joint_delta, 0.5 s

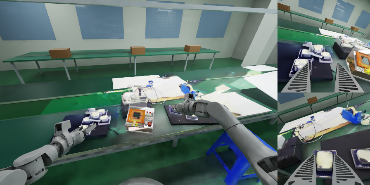R joints -51 -32 -14 -93 66 -44 -30, 591 -270 140, 79 6 -61, -9 -97 -22, 53. L joints 107 33 -18 -125 -56 26 7, 382 343 149, 90 -11 -42, 1 -96 27, 83. Base. Camera -117 26 685, 87 0 -50, 0 -100 1

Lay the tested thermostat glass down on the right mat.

R595536420624416507467494 L489491550512597470587500 B500500500
